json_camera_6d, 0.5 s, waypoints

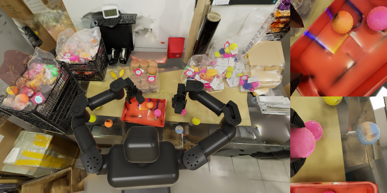R 254 83 1185, 14 50 85, -97 -12 22, 47. L -77 24 1222, 8 42 90, -79 58 -20, 81. Camera 1198, -1 -49 -87
{"right": {"position": [0.254, 0.083, 1.185], "rotation": [-0.213, 0.856, -0.470, -0.968, -0.118, 0.224], "gripper": 0.047}, "left": {"position": [-0.077, 0.024, 1.222], "rotation": [0.606, 0.698, -0.381, -0.791, 0.577, -0.201], "gripper": 0.081}}

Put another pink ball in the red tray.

{"right": {"position": [0.102, 0.147, 1.164], "rotation": [-0.133, 0.865, -0.483, -0.982, -0.049, 0.181], "gripper": 0.004}, "left": {"position": [-0.247, -0.037, 1.284], "rotation": [0.413, 0.841, -0.349, -0.910, 0.367, -0.193], "gripper": 0.082}}
